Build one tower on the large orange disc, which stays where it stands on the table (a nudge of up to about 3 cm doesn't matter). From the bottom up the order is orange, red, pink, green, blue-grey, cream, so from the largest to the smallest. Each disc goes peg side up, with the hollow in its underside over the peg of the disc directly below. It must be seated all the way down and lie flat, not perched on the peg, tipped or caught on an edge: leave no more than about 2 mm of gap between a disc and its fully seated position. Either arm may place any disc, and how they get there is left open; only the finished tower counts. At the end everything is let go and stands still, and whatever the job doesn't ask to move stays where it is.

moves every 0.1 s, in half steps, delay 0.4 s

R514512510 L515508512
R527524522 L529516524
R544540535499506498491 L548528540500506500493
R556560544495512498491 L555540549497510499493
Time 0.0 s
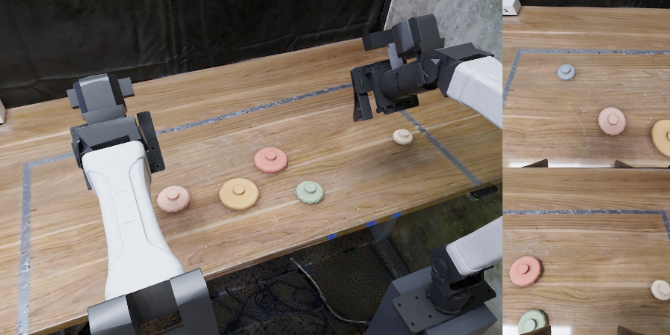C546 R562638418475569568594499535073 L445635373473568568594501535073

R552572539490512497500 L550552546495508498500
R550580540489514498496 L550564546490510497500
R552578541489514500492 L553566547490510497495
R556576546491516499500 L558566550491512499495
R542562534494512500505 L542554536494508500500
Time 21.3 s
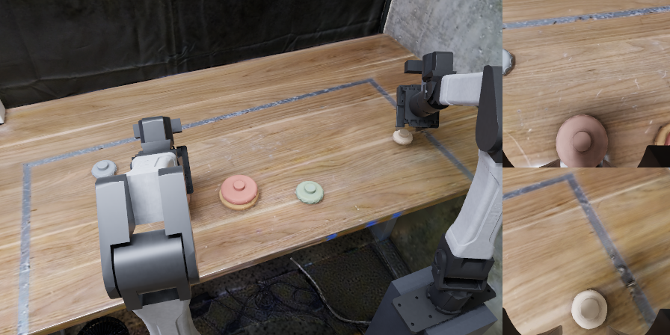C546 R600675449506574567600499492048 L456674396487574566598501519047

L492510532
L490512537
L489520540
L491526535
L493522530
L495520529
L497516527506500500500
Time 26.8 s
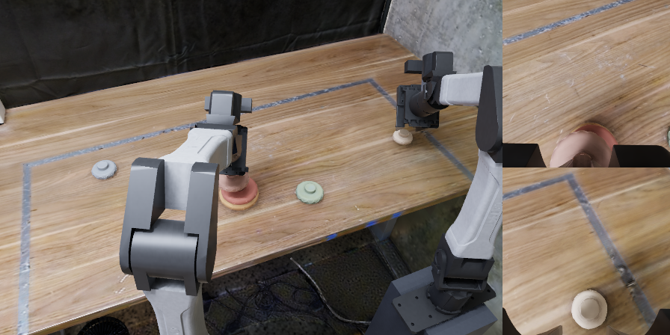C546 R600675449506574567600499492048 L489666404506574567600500490017

L515504507504506501490
L513508506504506501490
L513512506504508501490
L510514505504508501490
L510510505504508501490
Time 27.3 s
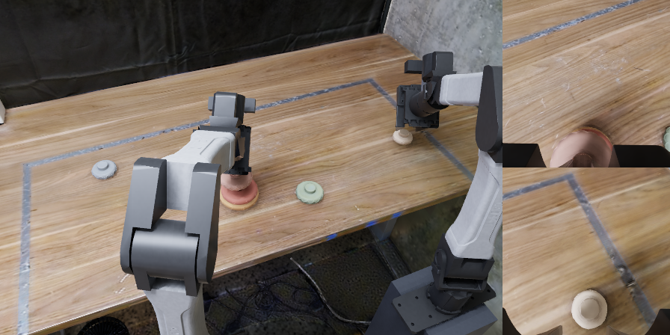C546 R600675449506574567600499492048 L491666405508572569599500489017

L510504505504506501490
L510500505504506501490
L510498505504506501490
L510498503503506501490
L510500503503506501490
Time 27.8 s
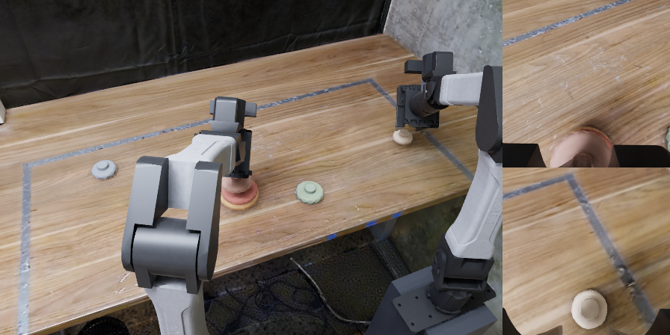C546 R600675449506574567600499492048 L491669405508572569599501488017

L509500501
L509500501
L504500501
hold
hold
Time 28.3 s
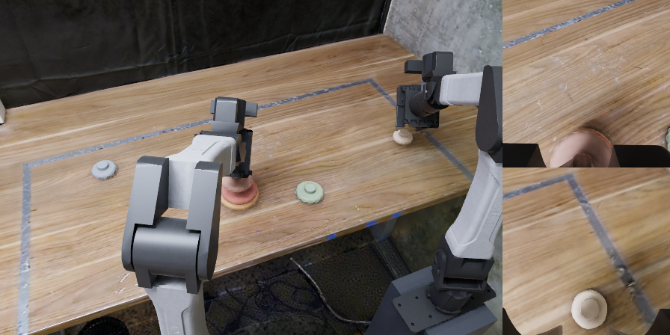C546 R600675449506574567600499492048 L492669405508571570599501487017

hold
L500506500
L499512498497498499490
L499516498496500499490
L499518496
L499518496494498500490
L497516497
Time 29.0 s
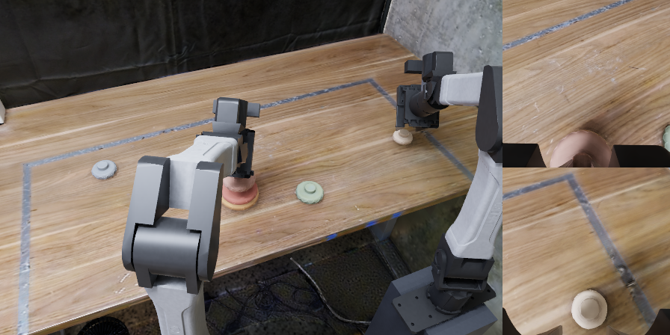C546 R600675449506574567600499492048 L493669406510570570599501485017

L497516499494498502490
L497516499
L497510499
L497504499
L497504499
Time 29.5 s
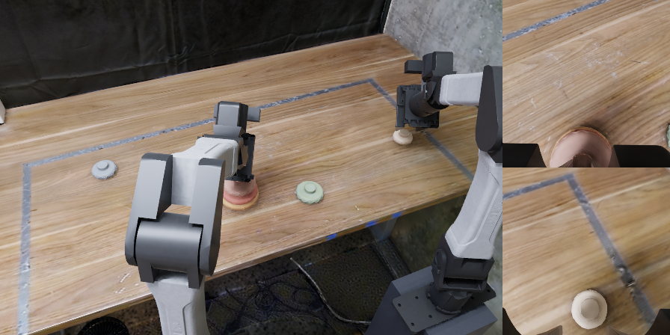C546 R600675449506574567600499492048 L493672405510573568599501484017

hold
L497504499
hold
L499496498498498501529
L499488498497500499529
L499462498498500501527
L497438499498500501506
L506418498
L516408497
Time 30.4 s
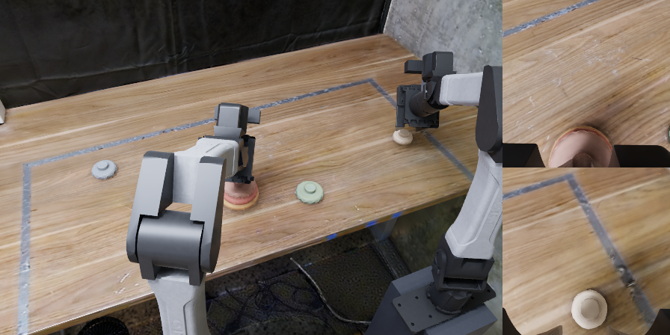C546 R600675449506574567600499492048 L493674405510573567599501484029

L544430487500508500500
L567450479500514500500
L570466476499514498500
L571480477499514498500
L569488486501514497500
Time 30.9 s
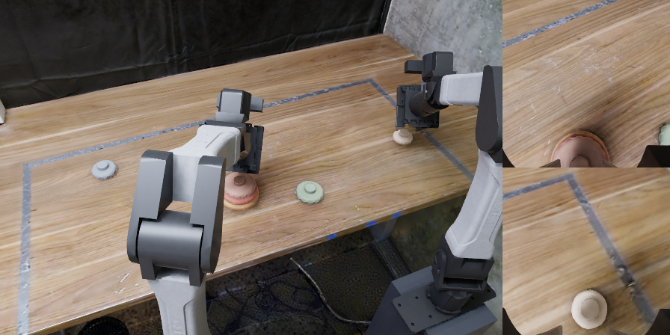C546 R600675449506574567600499492048 L495666407511574567598501483046

L565492492502512499500
L571502496502514499500
L572510500502514499500
L569510503502512499500
L548498509503506497500
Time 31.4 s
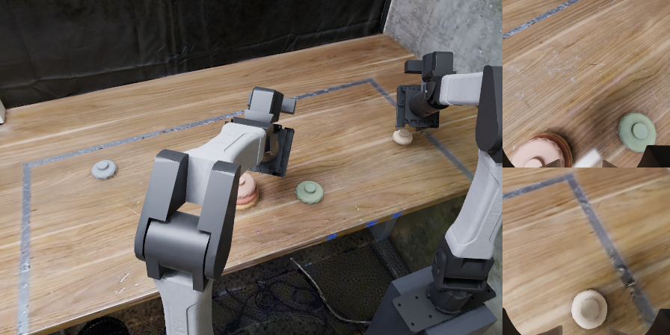C546 R600675449506574567600499492048 L511665403519574564595501470046

L538492512505504496500
L531488517507504495500
L533492516507504495500
L534494512505504496500
L531494510505504496500
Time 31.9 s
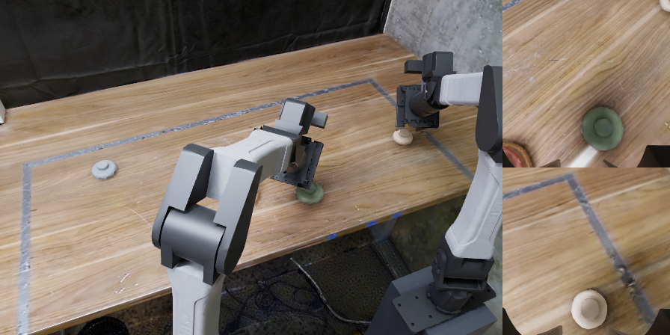C546 R600675449506574567600499492048 L524671399526576559591501459046

L521490512
L515490514505502496500
L513494512
L514498510504504499500
L513504508
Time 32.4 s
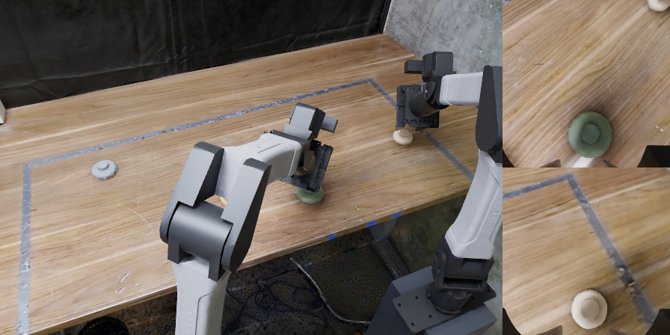C546 R600675449506574567600499492048 L529673400529575559590501456046

L510502505
L506498504
L501496504
L501496502
L501496502
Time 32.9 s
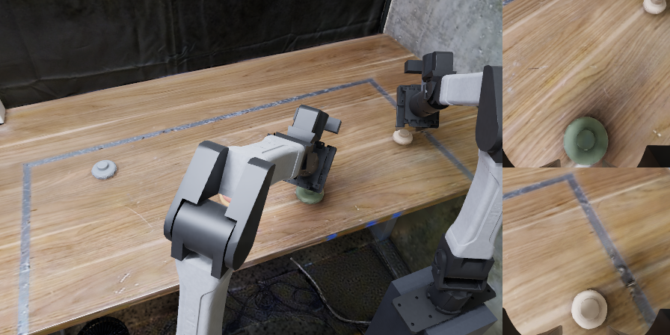C546 R600675449506574567600499492048 L531674401530574560589501455046

hold
hold
hold
hold
hold
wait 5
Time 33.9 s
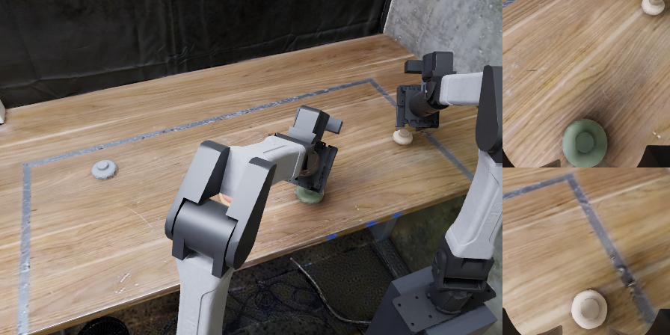C546 R600675449506574567600499492048 L532674401530573561589501454046

hold
hold
hold
hold
hold
hold
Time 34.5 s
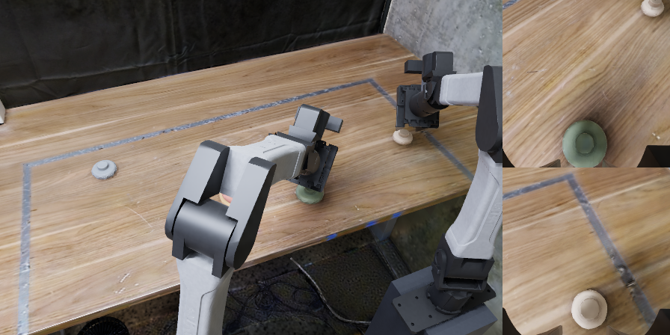C546 R600675449506574567600499492048 L532674401530573561589501454046

L510508516
L516512528
L518514528
L514518521
L511516513
L510510511
L510510509
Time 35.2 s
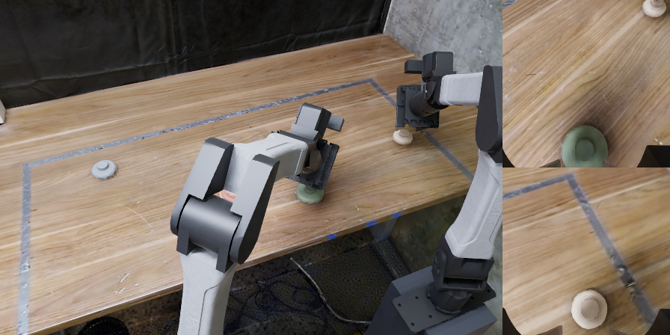C546 R600675449506574567600499492048 L533675403530574561589501454046

L510508509
L510506509
L509510507
L506514506
L506516504
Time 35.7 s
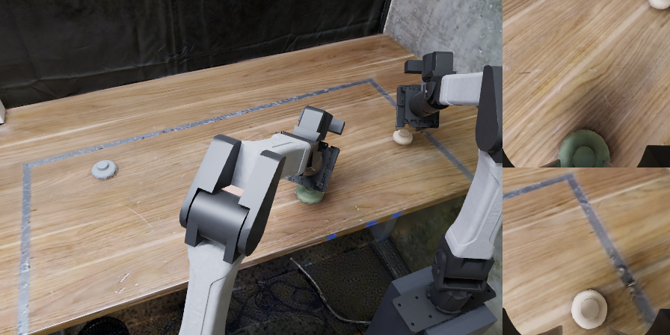C546 R600675449506574567600499492048 L534679405529576559589501454046

L504518501
L501518497
L501516496
L501516496
L500516494
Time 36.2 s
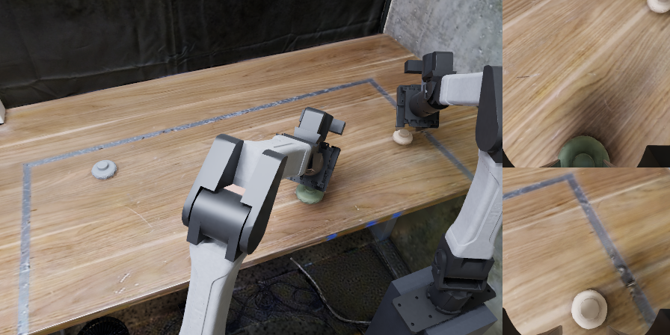C546 R600675449506574567600499492048 L535680407530574560589501454046

L500516494
L500514494
L501508497
hold
hold
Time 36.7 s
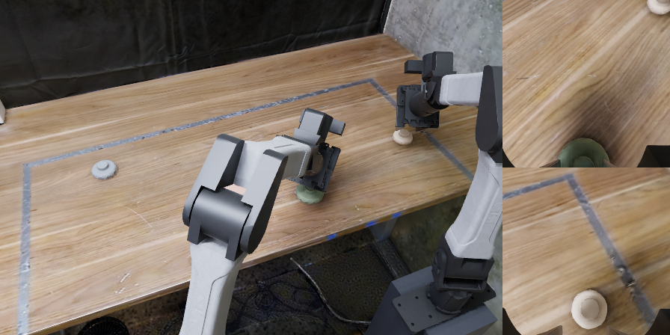C546 R600675449506574567600499492048 L535680407530573561589501454046

hold
hold
hold
L499498498498500501460
L499500498498500501460
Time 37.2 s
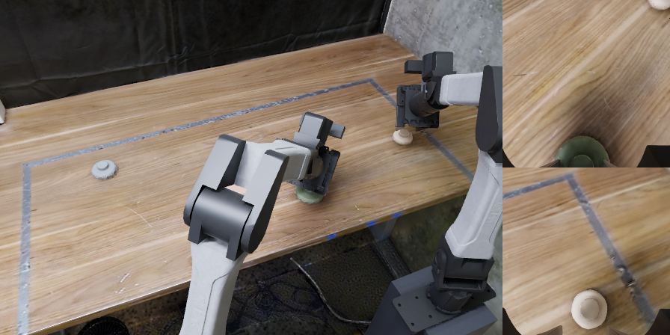C546 R600675449506574567600499492048 L535682407530574561589501454046

L499500498498500501467
L499500498498500501483
L499498498498500501483
L497498499498500501483
L497482499
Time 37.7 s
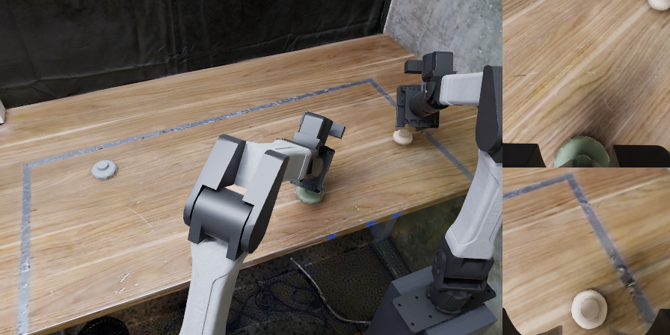C546 R600675449506574567600499492048 L535682407530573561589501454018

L497466499
L491440499
L486414503502498499490
L458390506507490495490
L431370507511482494490
L408376511514478493490
L399394514514476493490
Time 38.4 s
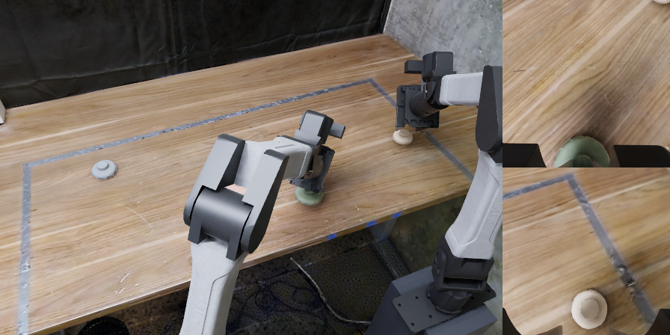C546 R600675449506574567600499492048 L535682405529577558589502454017

L408424509511480496490
L410450498506482498490
L409460489504484499490
L411458489506484498490
L409456494508484497490
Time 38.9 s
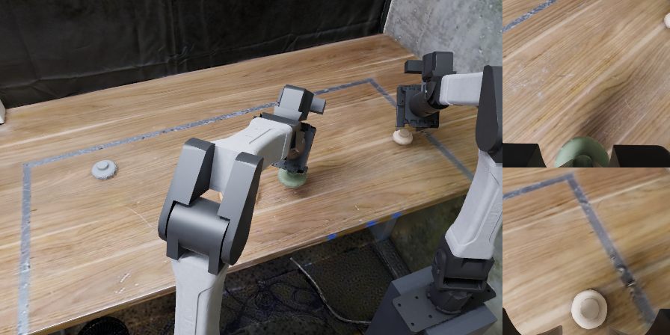C546 R600675449506574567600499492048 L524667406525574562592501461017

L416456497510486499490
L427464498510490499490
L444470496510492499490
L461484497510496499490
L475488500512496498490
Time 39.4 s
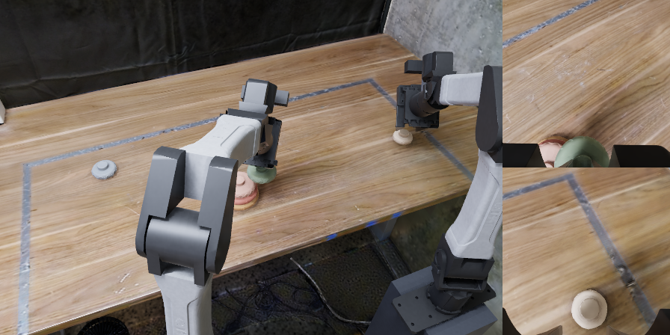C546 R600675449506574567600499492048 L506663406516575565597501474017

L482490504512498498490
L487482511516498497490
L486476515518496496490
L485476518518496496490
L487478517516496497490
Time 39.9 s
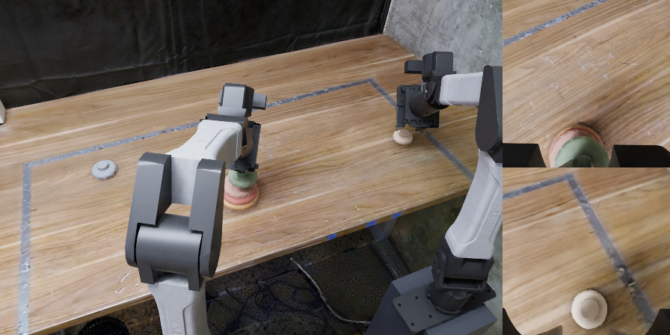C546 R600675449506574567600499492048 L495665404511576564598501482017

L488480515516496497490
L490480514514496497490
L489480512514496497490
L491476510512496498490
L491476510512496498490
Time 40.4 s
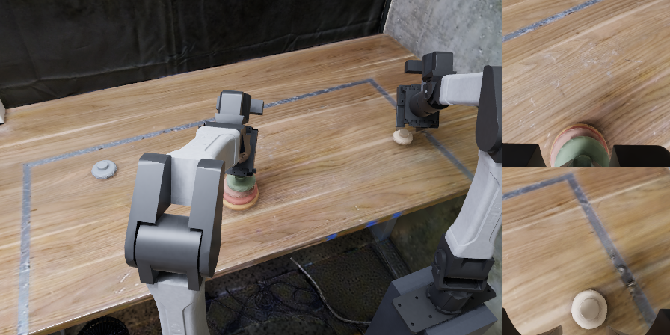C546 R600675449506574567600499492048 L494668404511575565598501483017

L491476510512496498490
L491476510512496498490
L491476510510496499490
L493478509508498499490
L498482507506498498490
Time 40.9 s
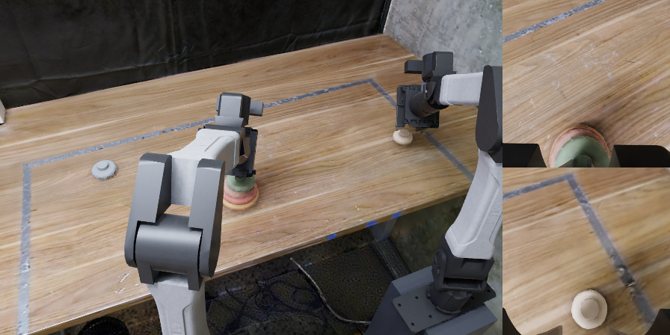C546 R600675449506574567600499492048 L494668405511574566598501483017

L501488504
L503494501
hold
hold
hold
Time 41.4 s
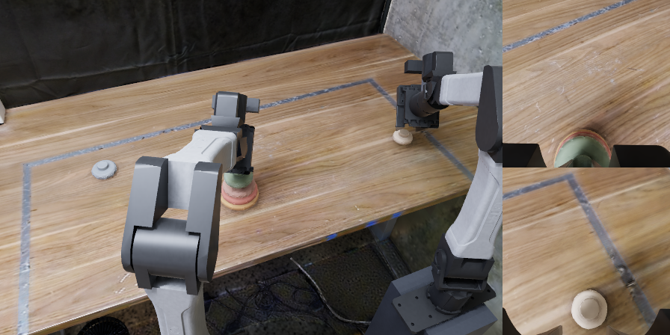C546 R600675449506574567600499492048 L493666406510571570599501485017

L500504500
L500510500496500501490
L500516500
L500520500
L500524500494502502490
L499530498492502503490
L499536498490502501490
L499540498488500502490
L499540498490500501490
L499538498491500503490
L499532498491502503490
L499532498492502503490
L499532498492500503490
L501532497492500501490
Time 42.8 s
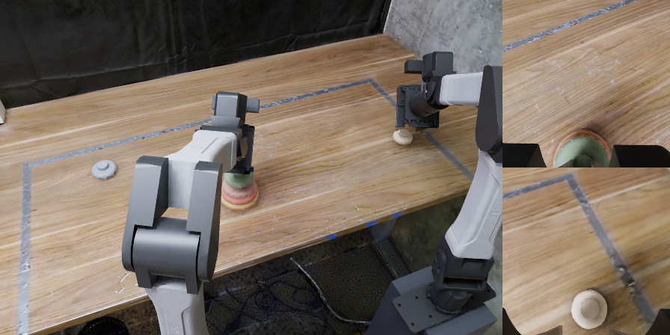C546 R601675449506574567600499492048 L493666406510571569599501485017

L499528498492500503490
L499518498
L499506498
L499506498
L499504498
L497504499
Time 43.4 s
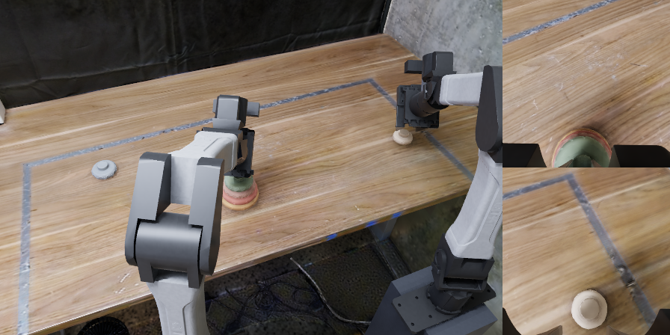C546 R601675449506574567600499492048 L493670406510573567599501485017

L497502499
L497502499
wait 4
L497494499498500501529
L497486499498500501529
L499460498500500500527
L504434499499502498507
L494416502503502497500
L482406502503500497500
L454428501504494499500
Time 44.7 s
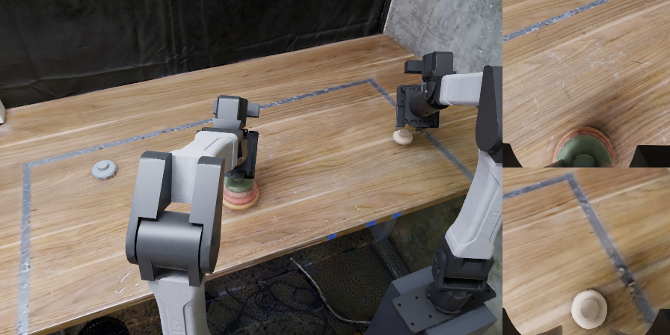C546 R601675449506574567600499492048 L492670405508574566599502486043

L430448499504488499500
L416464502506486498500
L442468499507492495500
L447472506509492497500
L444476511511492496500
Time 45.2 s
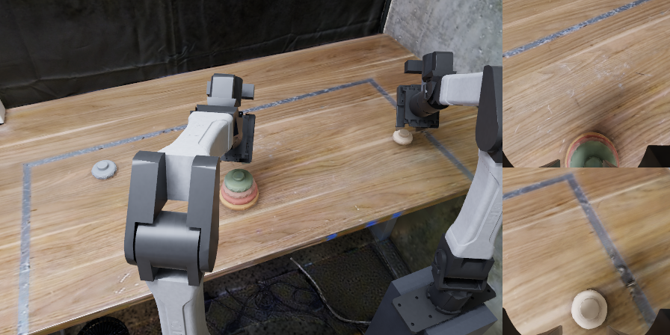C546 R601675449506574567600499492048 L488661408505575566599502489047

L431482516512490498500
L445482517512492498500
L441490520512492498500
L443498524511492496500
L431504528511490496500
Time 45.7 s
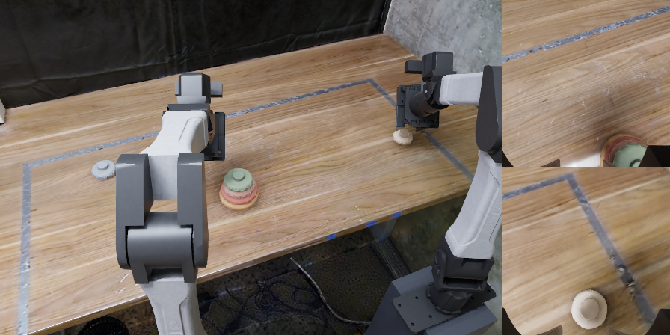C546 R601675449506574567600499492048 L472661408497575566600503501047

L445502524509492497500
L442496527512492498500
L441488531515492499500
L428488538516490498500
L442484533515494499500
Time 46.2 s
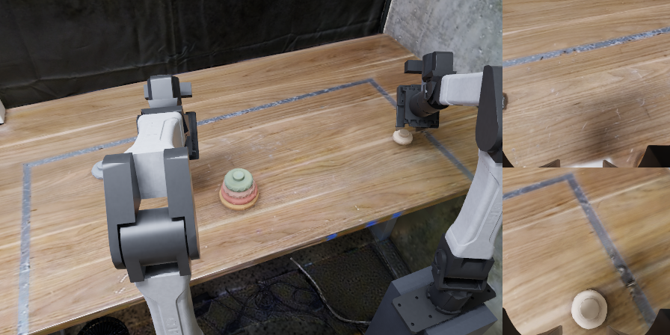C546 R601675449506574567600499492048 L457663409489574566599504513047

L437486533515492499500
L437488533515492499500
L426490536516490498500
L443488531515492499500
L438490530515492499500
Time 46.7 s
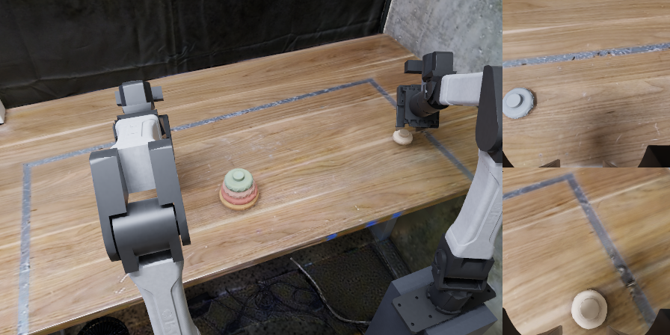C546 R601675449506574567600499492048 L443666411481573565597504523047

L437488533515490499500
L428488538515488501500
L439488532515490499500
L445490525513490500500
L455490524513492500500
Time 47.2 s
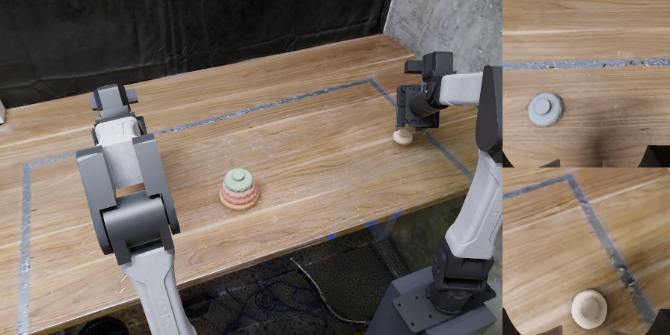C546 R601675449506574567600499492048 L430669414475572565594504532047

L461490527513494500500
L462492524513494500500
L466490523513494500500
L473486520513496500500
L479486520513496500500
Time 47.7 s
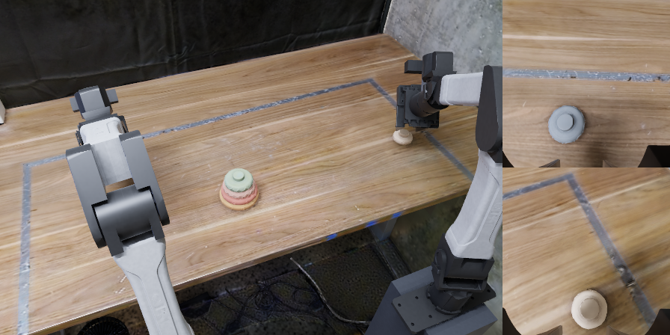C546 R601675449506574567600499492048 L420671416470570564592504539047

L484488520513496500500
L484490520511496500500
L483494519511496500500
L483492519511496500500
L484488516511498500500
